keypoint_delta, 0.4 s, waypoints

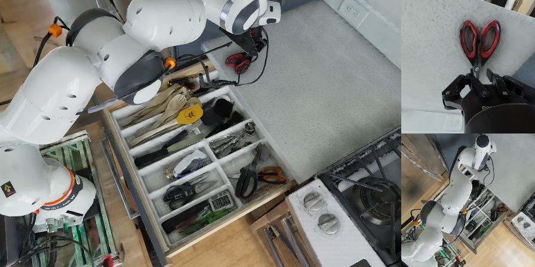R 208 749 756, 18 97 17, -64 -2 77, 44. Camera 783, 1 89 45, 100 -1 0

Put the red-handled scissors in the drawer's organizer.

R506521503505499492502501500
